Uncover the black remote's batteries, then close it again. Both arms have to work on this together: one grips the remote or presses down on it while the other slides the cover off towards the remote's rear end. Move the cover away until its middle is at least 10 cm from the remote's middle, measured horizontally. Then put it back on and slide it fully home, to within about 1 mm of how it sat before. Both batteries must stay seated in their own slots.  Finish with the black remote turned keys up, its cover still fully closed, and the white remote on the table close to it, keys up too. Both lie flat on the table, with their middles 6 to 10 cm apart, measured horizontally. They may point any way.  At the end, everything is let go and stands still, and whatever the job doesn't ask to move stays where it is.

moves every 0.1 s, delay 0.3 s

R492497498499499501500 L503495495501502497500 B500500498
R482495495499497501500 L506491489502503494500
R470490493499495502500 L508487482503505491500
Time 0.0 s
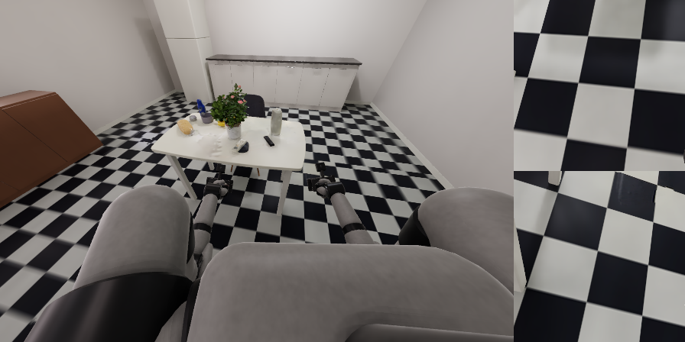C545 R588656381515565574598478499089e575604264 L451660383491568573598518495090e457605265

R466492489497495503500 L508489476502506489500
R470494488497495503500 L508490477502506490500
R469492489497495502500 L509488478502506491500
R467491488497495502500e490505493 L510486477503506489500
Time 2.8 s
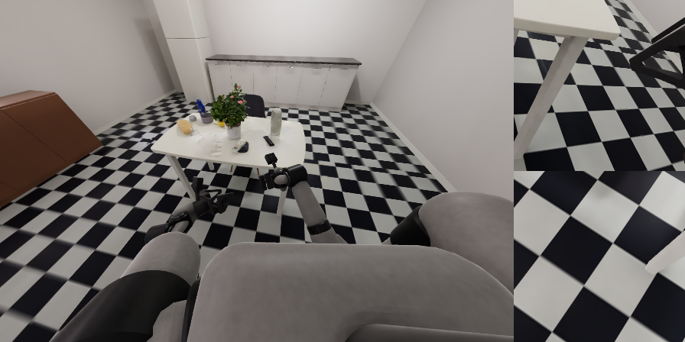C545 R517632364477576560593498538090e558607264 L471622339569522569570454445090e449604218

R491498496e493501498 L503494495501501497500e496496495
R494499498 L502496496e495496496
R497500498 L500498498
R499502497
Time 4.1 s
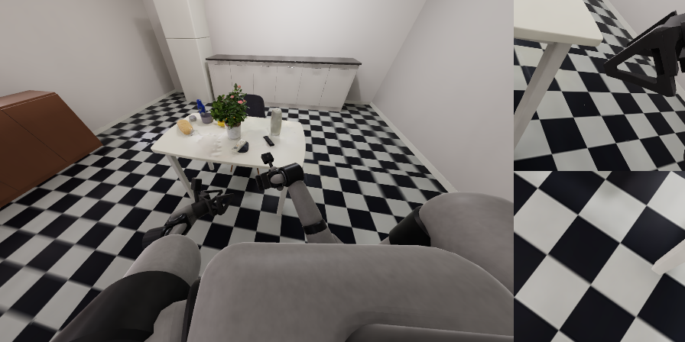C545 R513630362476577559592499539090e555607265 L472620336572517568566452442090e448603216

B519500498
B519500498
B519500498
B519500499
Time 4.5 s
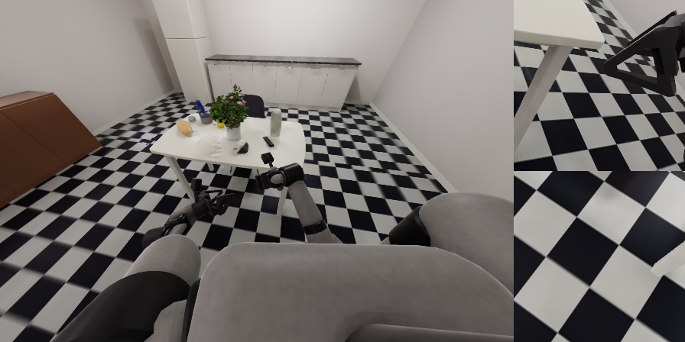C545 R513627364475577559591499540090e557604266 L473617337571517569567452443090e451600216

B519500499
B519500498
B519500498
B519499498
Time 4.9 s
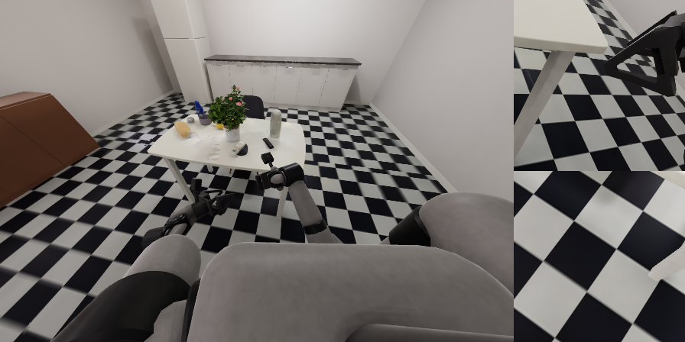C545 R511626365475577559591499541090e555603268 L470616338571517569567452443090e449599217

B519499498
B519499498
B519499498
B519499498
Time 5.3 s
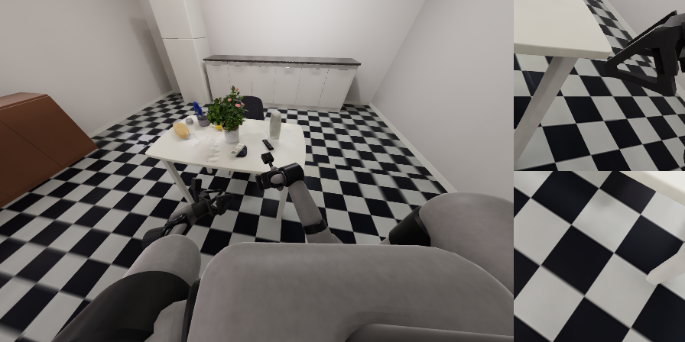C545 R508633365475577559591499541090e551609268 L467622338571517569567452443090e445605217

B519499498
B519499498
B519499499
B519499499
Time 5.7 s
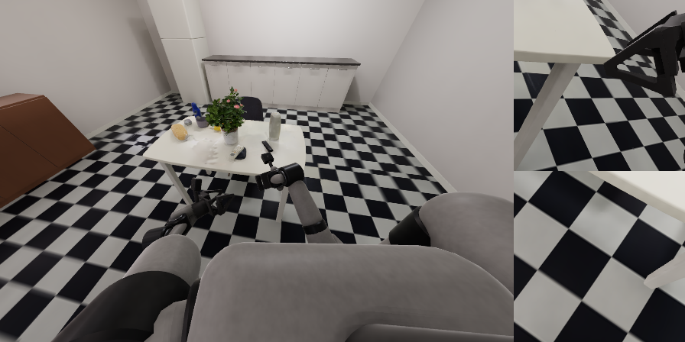C545 R511629365475577559591499540090e554606267 L470619338571517569567452443090e448602217

B519499498
B519499498
B519499498
B520498498
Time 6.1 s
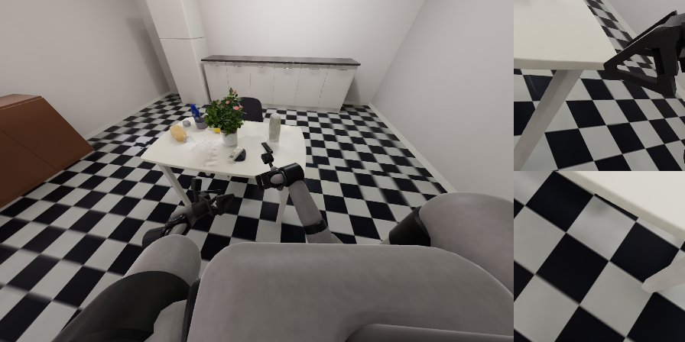C546 R511631363475577559591499541090e555608265 L471621336571517569567452443090e449604215

B520498498
B520498498
B519499498
B519499498
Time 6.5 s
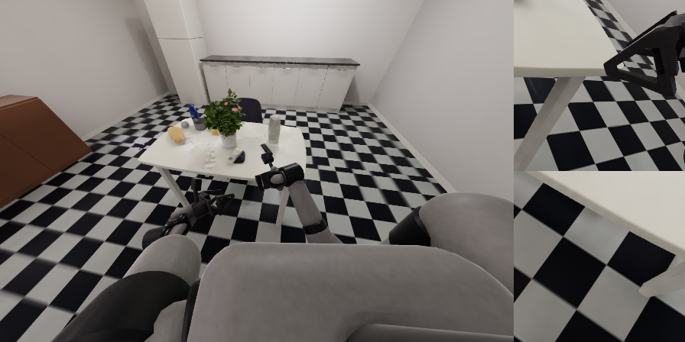C545 R511626362475577559591499541090e555603265 L471616335571517569567452443090e449599215

B519499498
B519499499
B519499499
B519499498
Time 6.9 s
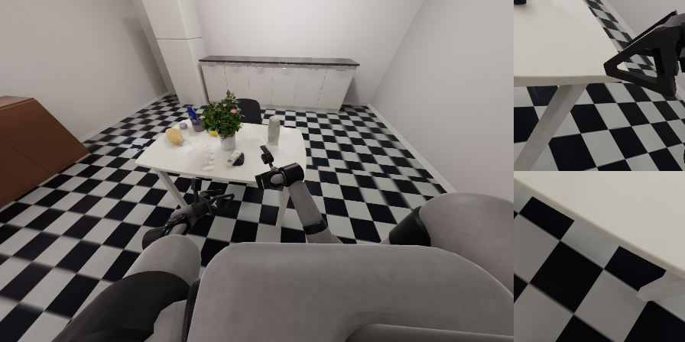C546 R511628365475577559592499540090e554605267 L471618338571517568566452443090e448601217

B519499498
B519499498
B519498498
B519498498
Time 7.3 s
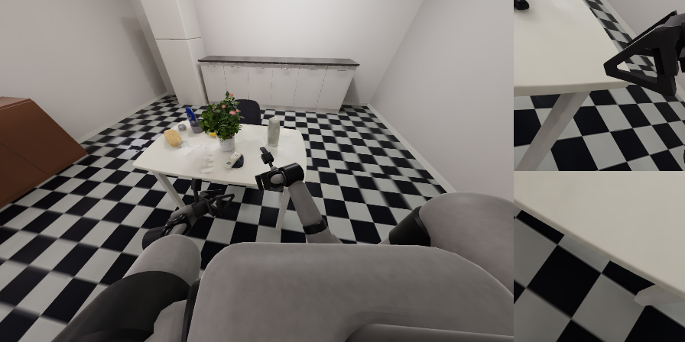C545 R509630365476577560592499538090e550607267 L468620339572517567565452442090e443603219

B519498498
B519499498
B519499498
B519499499
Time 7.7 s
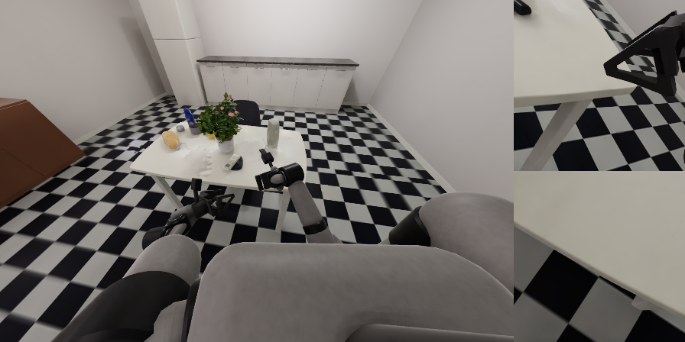C546 R512630365476577559592499539090e554606267 L471619338572517568566452442090e448602218

B520499499
B520499498
B520499498
B519499498
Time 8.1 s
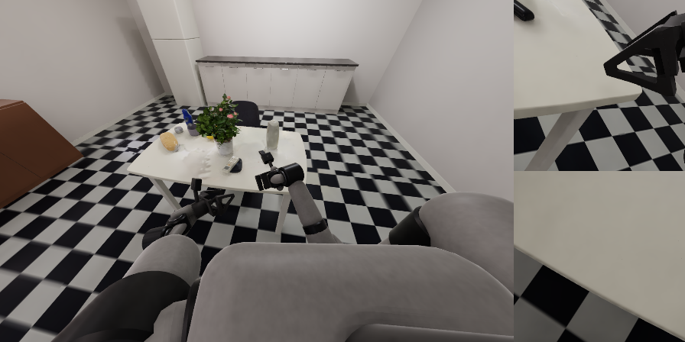C545 R514633365475577559592499540090e556609267 L473622338571517568566452443090e450605217

B519499498
B519498498
B519498498
B519498498
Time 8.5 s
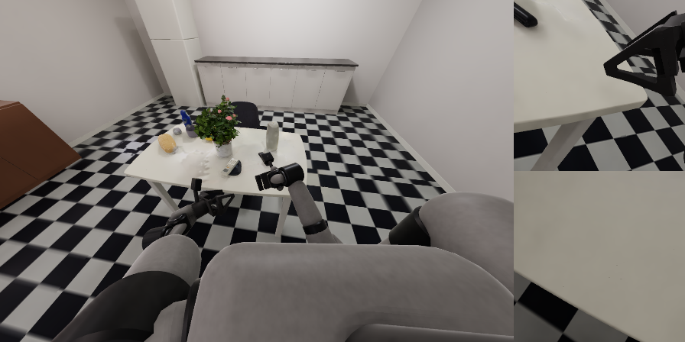C545 R513629362475577559592499540090e556606265 L472619335571517569567452443090e450602215

B519499498
B519499499
B519499499
B519499498
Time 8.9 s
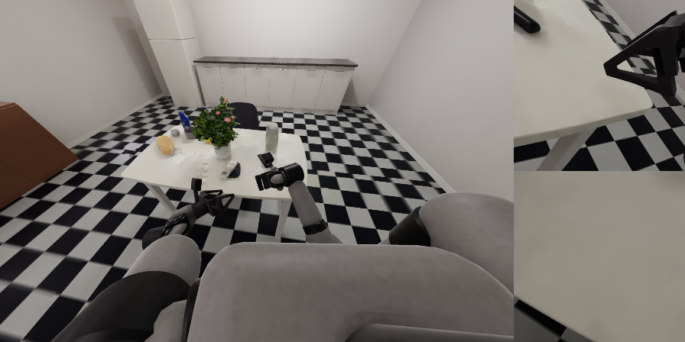C545 R510629364476577559592499539090e553605266 L469618338571517568566452443090e446601217

B519499498
B519499498
B519499498
B520499498
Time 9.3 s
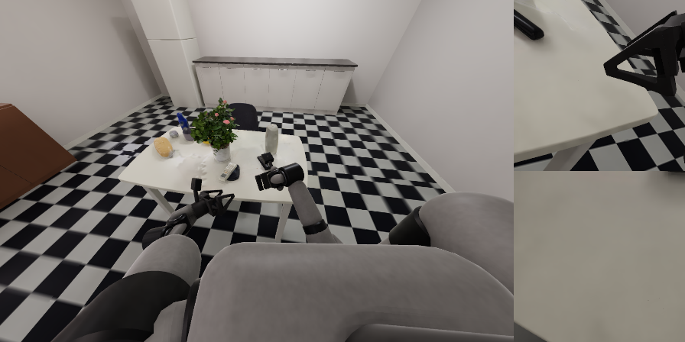C545 R508631365475577559592499540090e551608267 L467621339571517568566452443090e445604218

B520498498
B520498498
B519498498
B519499498
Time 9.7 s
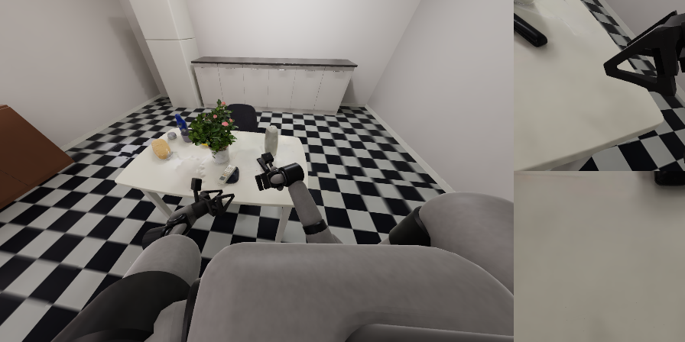C545 R513631364475577559592499540090e557607266 L473620337571517568566452443090e450604217

B519499498
B519499499
B519499499
B519499498
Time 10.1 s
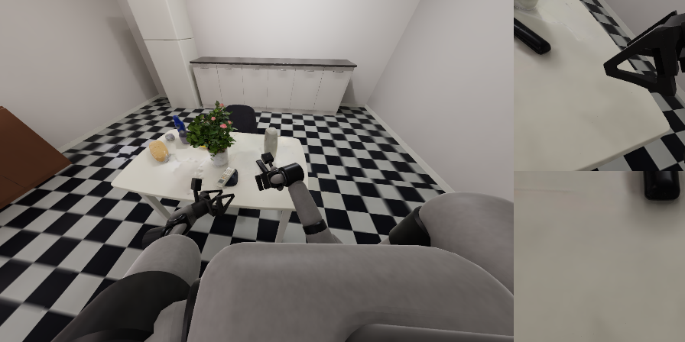C546 R512627365475577559592499540090e555603267 L471616338571517568566452443090e449599217

B519499498
B519499498
B519499498
B519499498
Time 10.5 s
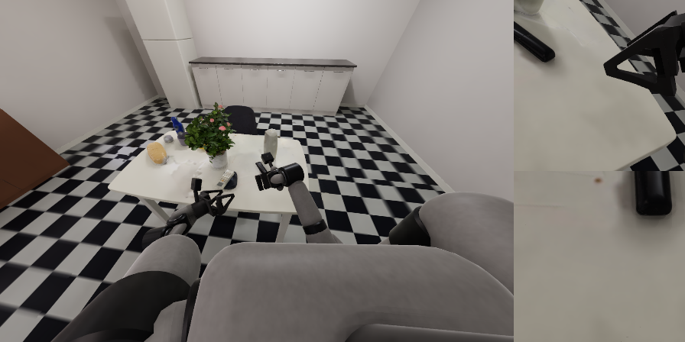C545 R510631365476577559592499539090e553607267 L469620339572517568566452442090e446603219

B519499498
B519498498
B520498498
B520498498
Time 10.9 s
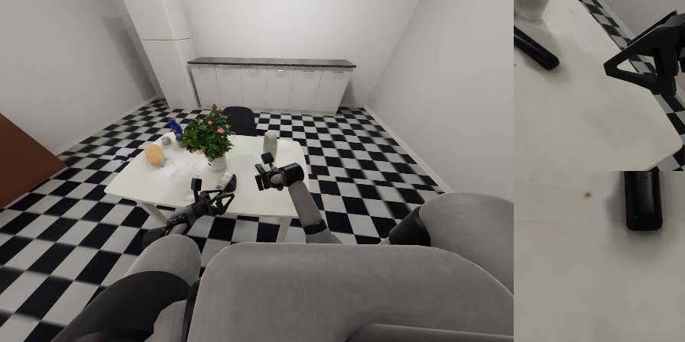C546 R512629361476577559592499539090e554606262 L471619334572517567566452442090e447602214

B520499499
B519499499
B519499498
B519499498
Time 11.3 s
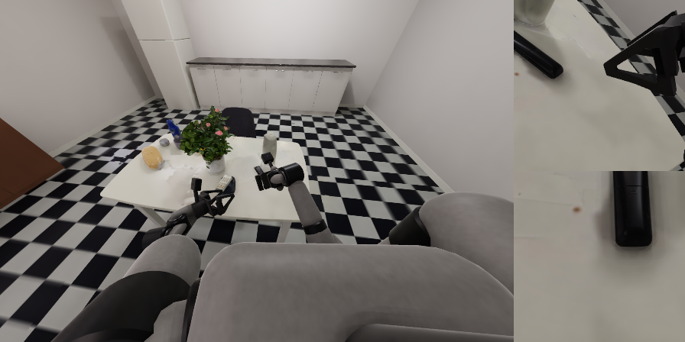C546 R511631366475577559592499540090e554607267 L470620339571517568566452443090e447603218

B519499498
B519499498
B519499498
B519499499
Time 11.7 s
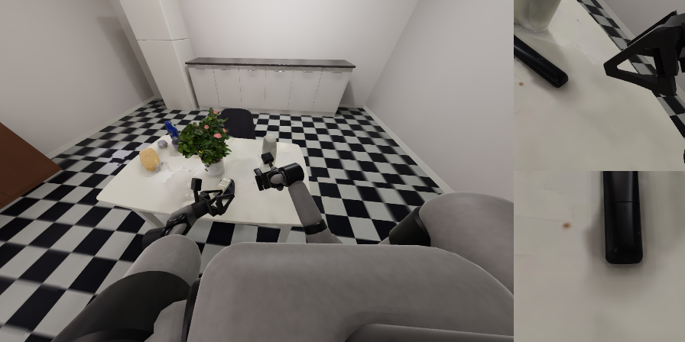C546 R511632363475577559592499540090e554608265 L470621336571517568566452443090e448604215

B519499498
B519499498
B519498498
B520498498
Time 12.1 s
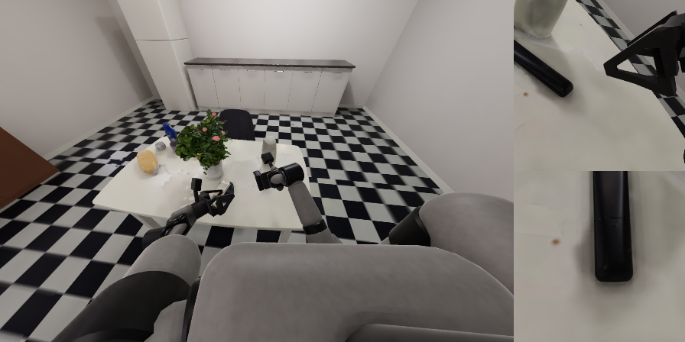C545 R513630365476577559592499539090e556606267 L473619339571517568566452443090e449602218

B520498498
B520499498
B519499498
B519499499
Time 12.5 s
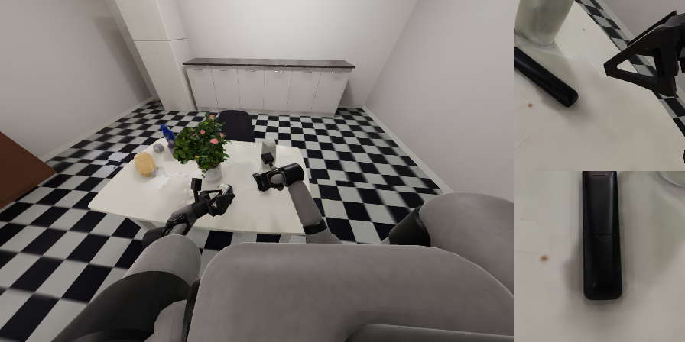C546 R510634366475577559592499540090e554610268 L470623339571517569567452443090e448606218

B519499499
B514499499
B509499499
hold
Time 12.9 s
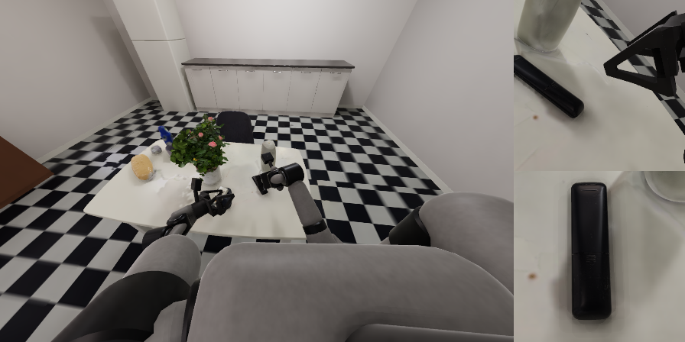C546 R511632363475577559591499541090e554608265 L470621336571517569567452443090e449604215

hold
hold
hold
R499508500497499499467
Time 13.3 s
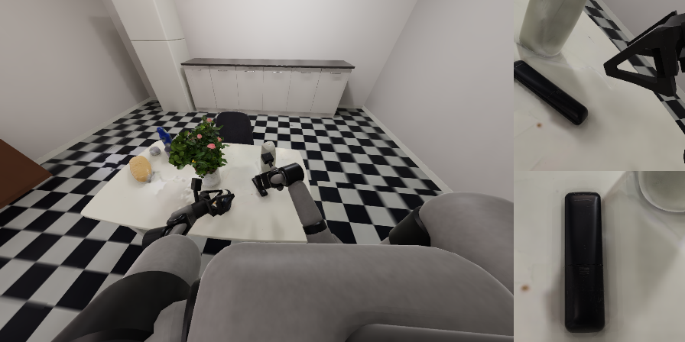C546 R507633364475577559592499540090e550609266 L467622338571517568566452443090e444605217

R497516499494499498467
R495529498490498496481
R495533499488498495500
R497527500490499495500
R497520503494500497500
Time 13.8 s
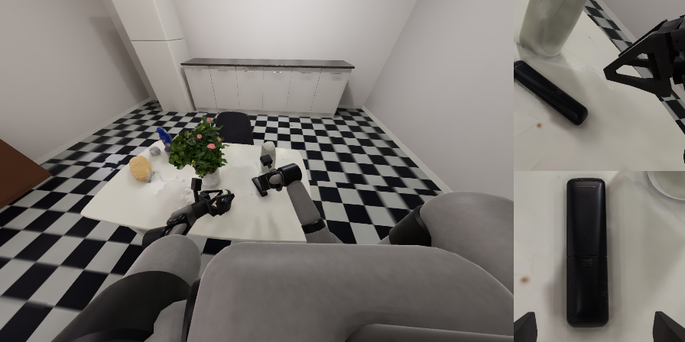C546 R506638363476581554591499541055e550609268 L467622338571517568566452443090e444605217

R497518505495500498500
R498518505496500498500
R498513505498500499500
R498505505
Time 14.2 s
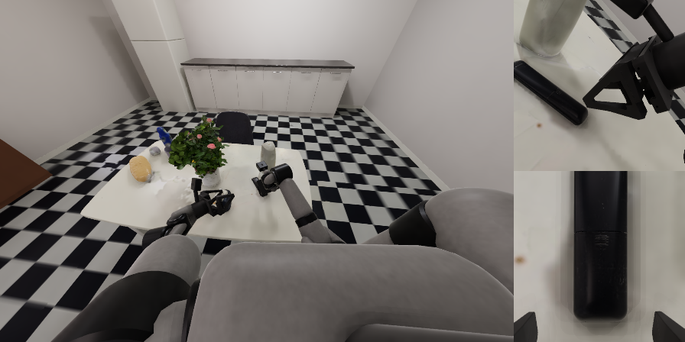C546 R505650363481589541590500543055e547606273 L467622338571517568566452443090e444605217

R499505506
R499505507
R499506506
R500506506
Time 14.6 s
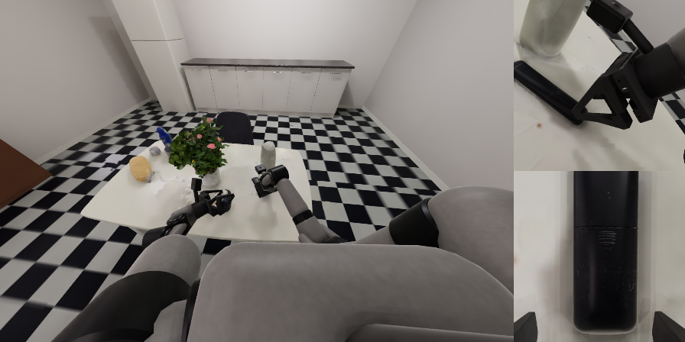C546 R504654363482590539590500543055e546605275 L467622338571517568566452443090e444605217

R499506506
R500504505
R500502504
R500501505
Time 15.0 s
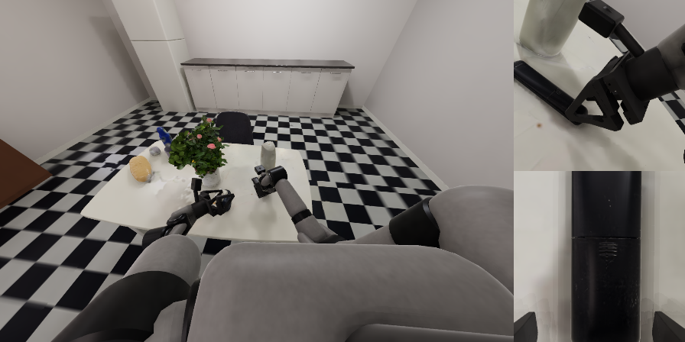C546 R503657364482590539590500543055e545605276 L467622338571517568566452443090e444605217

R500501504
R501500503
R501500503
R501500503
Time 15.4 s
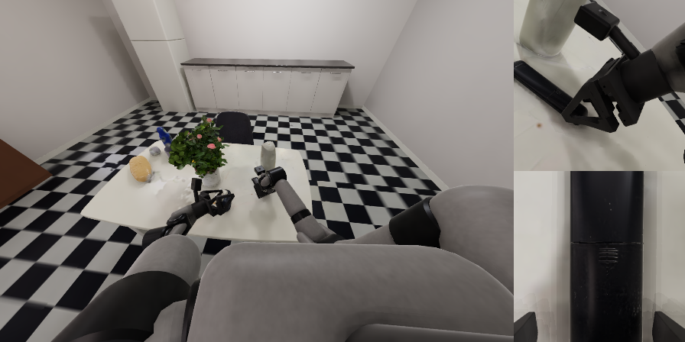C546 R503658365482590539590500543055e545605276 L467622338571517568566452443090e444605217

R501500503
R501500502
hold
hold
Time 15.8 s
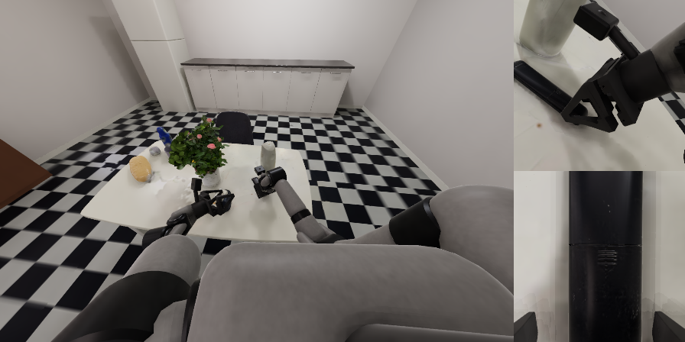C546 R503658365481590539590500543055e545605276 L467622338571517568566452443090e444605217

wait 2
R500501501499500500492
R501503502499500500492
R502503502
R501504502
R501503501
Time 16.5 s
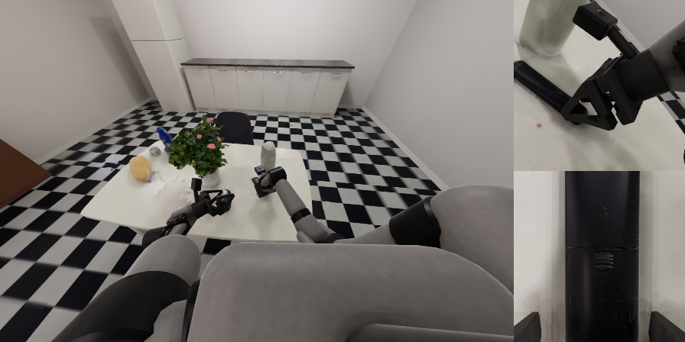C546 R503659366481590539590500543049e545604277 L467622338571517568566452443090e444605217

hold
hold
hold
R500500500500501500495
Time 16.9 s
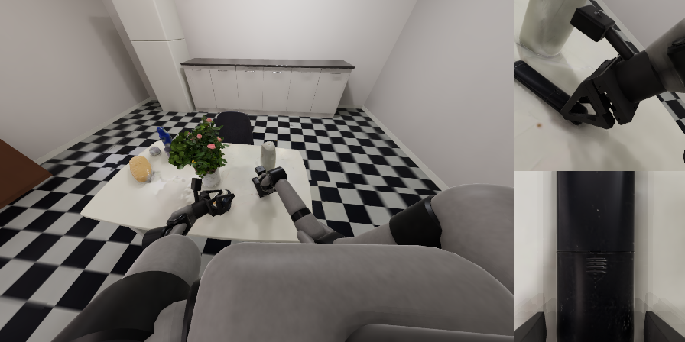C546 R504660367481590539590500543047e545604277 L467622338571517568566452443090e444605217

R500500500500501500495
R500500499500500499490
R500500499500500499490
R501501498500500500490
R500501498500500500490
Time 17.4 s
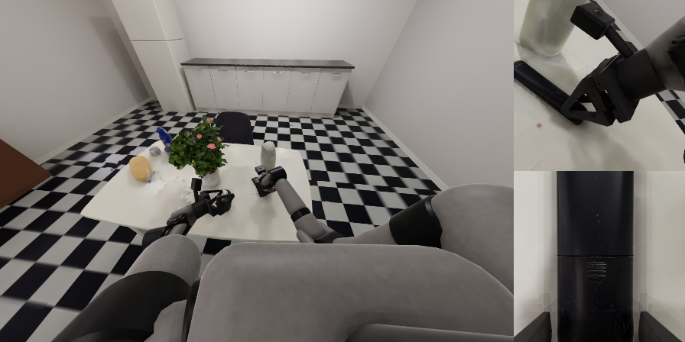C546 R504659367481590539591500542038e544604277 L467622338571517568566452443090e444605217

R500500499500500500495
R499500499500500500495
R499500499500500500495
R500500499500500500505
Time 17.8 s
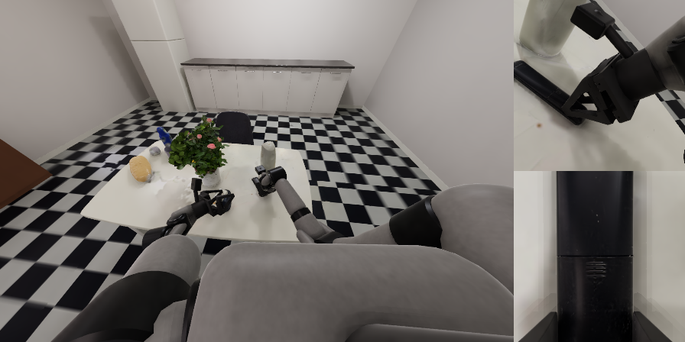C546 R504659367481590539591500542035e544604277 L467622338571517568566452443090e444605217

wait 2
R500500500500500500514
R500500500500500500510
R500500500500500500506
hold
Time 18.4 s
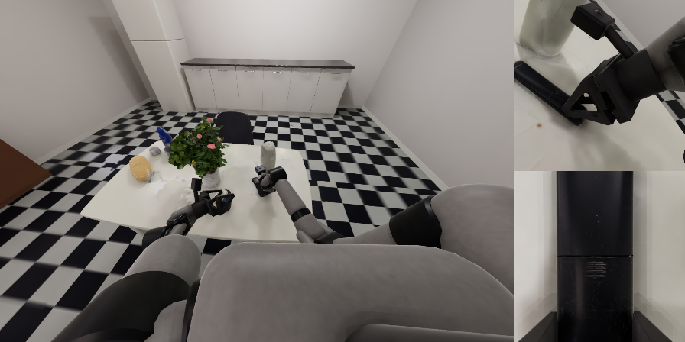C546 R504659367481590539591500542037e544604277 L467622338571517568566452443090e444605217

hold
hold
hold
R500501500
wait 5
R500501500
hold
hold
hold
hold
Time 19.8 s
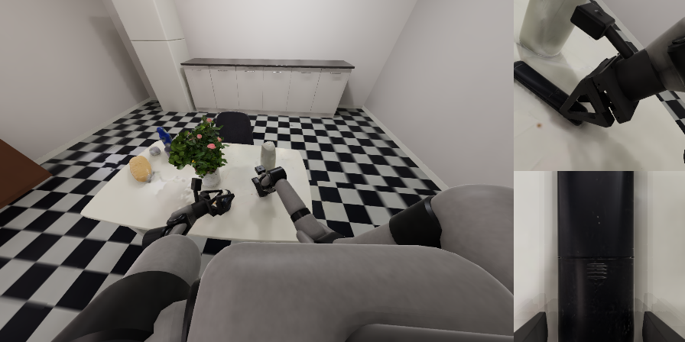C546 R503659367481590540591500542046e544604277 L467622338571517568566452443090e444605217

R500502500
hold
hold
hold
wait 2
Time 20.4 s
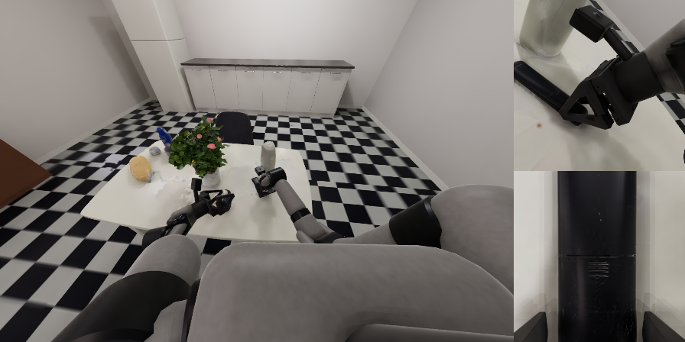C546 R503660367481590539591501542046e544604277 L467622338571517568566452443090e444605217

R500500500500500500495
R501500500500500500495
R500500500500500500490
R500499501500500500490
R500500500500500500490
R500500500500500500495
